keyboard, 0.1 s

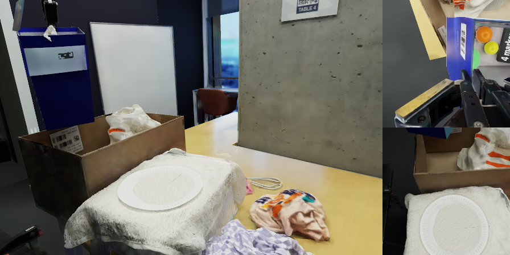R -419 -103 757, -13 98 17, 54 21 -82, 11. Camera 481, -1 27 96, 100 4 0

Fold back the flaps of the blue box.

> d2 r3 i1 e7 x11
